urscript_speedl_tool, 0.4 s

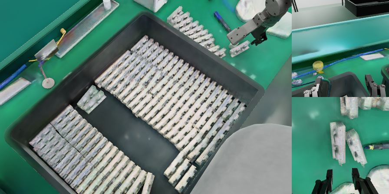R 389 828 655, 1 97 25, -52 -21 83, 33. L -427 555 -6, -57 24 79, 81 -1 59, 72. Camera 907, 0 90 44, 100 0 0

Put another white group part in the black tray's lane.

speedl(in_tool([0.000, -0.001, 0.014, 0.00, 0.00, 0.00]), a=5) # right
rq_move(135) # right
speedl(in_tool([0.000, 0.000, 0.000, 0.00, 0.00, 0.00]), a=5) # left
rq_move(0) # left
